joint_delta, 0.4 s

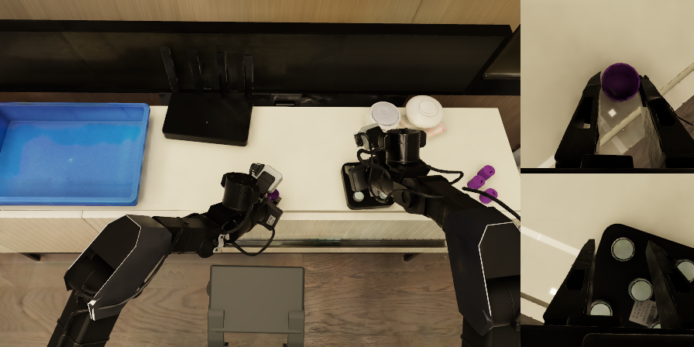R joints 9 115 -99 5 6 -12, 564 -220 66, 60 26 -76, 39 -92 0, 37. L joints -45 130 -97 -17 13 15, 499 -31 31, 62 -46 -64, -59 -81 0, 25. Camera 150 1 854, 44 0 -90, 3 -100 2

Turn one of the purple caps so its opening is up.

R500500500500500500499 L505510502490492501494
